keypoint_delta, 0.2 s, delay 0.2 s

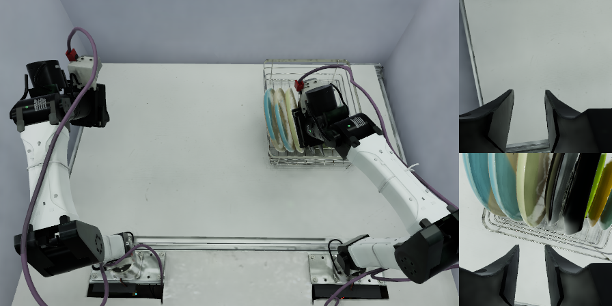R 207 742 473, -11 76 64, 96 -8 26, 29. L -337 670 488, 10 71 69, 99 1 -16, 36. Camera 962, 0 87 49, 100 0 0

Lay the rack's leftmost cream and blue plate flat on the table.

R431491526523485525516485511 L479483490502502496511503498
